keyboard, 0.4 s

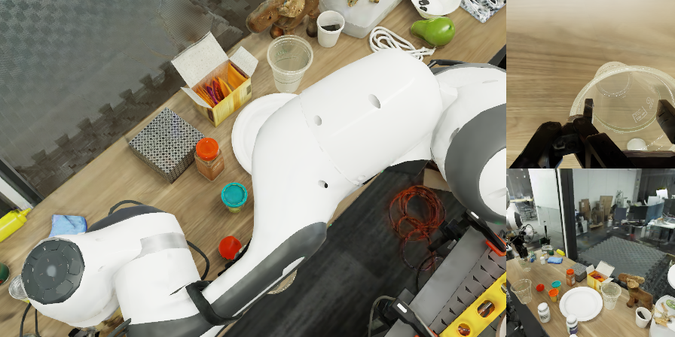R -207 862 126, 0 100 1, -70 1 -71, 58. Camera 989, 0 91 41, 100 0 0

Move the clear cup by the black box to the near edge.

> d1 f21
